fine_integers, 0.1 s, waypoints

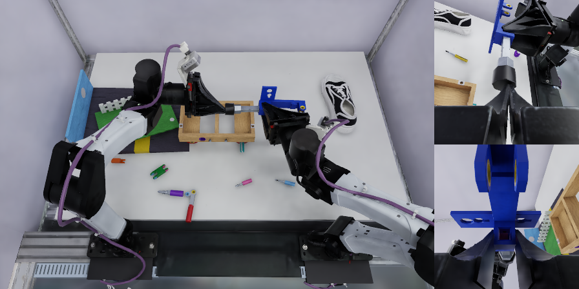R 304 -102 266, 98 18 -10, -11 2 -99, 24. L 305 22 277, -1 -100 -3, -92 0 40, 0. Camera -181 12 955, 48 2 -88, 1 -100 -2
30393,-10176,26638,-13393,11663,-10022,2392,30454,2226,27667,13940,-9198,8828,0

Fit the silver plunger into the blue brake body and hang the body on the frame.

30203,-9573,26935,-13484,11422,-9716,1174,30834,263,27855,13800,-9328,8867,0
